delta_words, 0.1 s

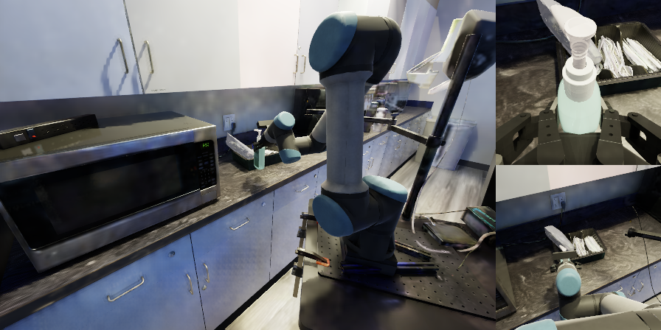R 61 349 976, -29 65 70, 92 0 38, 40. Camera 519, 0 41 91, 100 0 0

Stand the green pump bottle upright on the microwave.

R right 1 up 11 tipaway 0 close 40
